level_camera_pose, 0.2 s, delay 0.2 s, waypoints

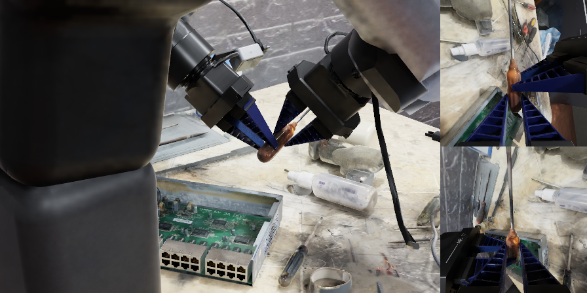R 97 413 923, -50 73 46, 68 66 -31, 23. L 75 423 908, 74 63 -24, 35 -67 -66, 23. Camera 544, 0 42 91, 100 0 0
R524603481450573546568566469023 L519606477574563476535433434023

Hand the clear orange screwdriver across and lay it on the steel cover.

R525602480450573546568566469038 L518606477573564476535434434000
